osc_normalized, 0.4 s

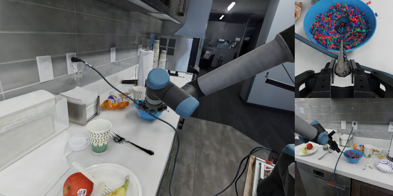R 573 43 101, 36 -54 -76, -83 -55 0, 22. Camera 204 652 460, 51 -77 -38, -81 -58 10

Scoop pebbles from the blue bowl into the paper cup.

[0.000, 0.000, -0.007, 0.000, 0.000, 0.000, 1.00]
